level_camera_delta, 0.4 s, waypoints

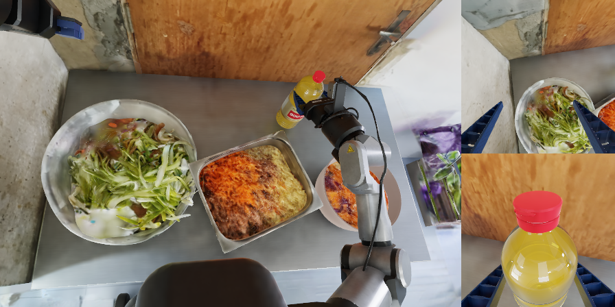R 351 680 489, -29 37 88, 95 0 31, 75. L -253 407 370, 4 83 55, 100 1 -8, 101. Camera 886, 15 92 36, 99 -16 0

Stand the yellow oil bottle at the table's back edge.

R519503516500509500487
